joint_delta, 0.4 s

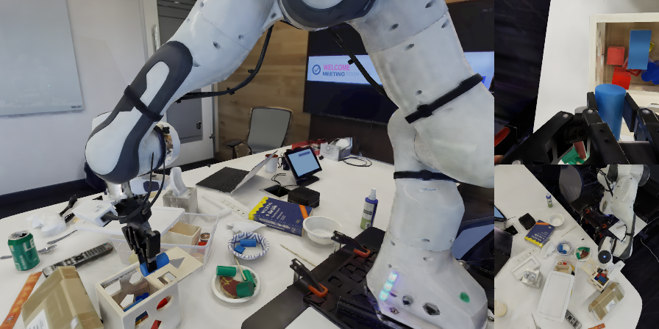R joints 49 35 -10 -110 18 131 109, 422 375 207, -25 -2 -97, 96 11 -25, 29. Camera -97 557 635, 69 -65 -33, -68 -74 3

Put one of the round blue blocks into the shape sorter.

R510553504574493479518471
